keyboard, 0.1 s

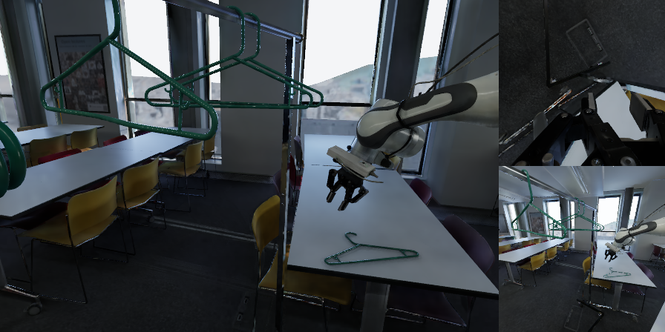R 276 374 857, -35 93 7, -63 -29 72, 42. Camera 710, 0 28 96, 100 -1 0

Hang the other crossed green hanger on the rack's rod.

> d6 f8 w8 e1 l2
